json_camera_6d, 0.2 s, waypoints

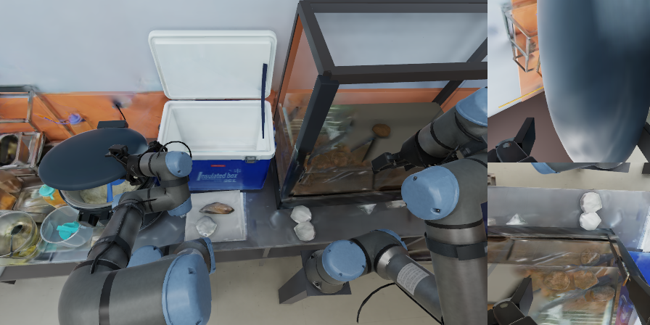R 404 20 713, -3 37 93, -99 10 -8, 87. L -451 13 892, -88 3 48, 29 83 47, 88. Camera 1234, 2 -54 -84
{"right": {"position": [0.404, 0.020, 0.713], "rotation": [0.122, 0.922, -0.368, -0.992, 0.101, -0.077], "gripper": 0.087}, "left": {"position": [-0.451, 0.013, 0.892], "rotation": [0.387, -0.554, 0.737, 0.286, 0.832, 0.475], "gripper": 0.088}}

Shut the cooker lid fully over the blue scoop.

{"right": {"position": [0.404, 0.020, 0.713], "rotation": [0.121, 0.922, -0.368, -0.992, 0.100, -0.077], "gripper": 0.087}, "left": {"position": [-0.450, 0.022, 0.899], "rotation": [0.362, -0.585, 0.726, 0.308, 0.810, 0.499], "gripper": 0.088}}
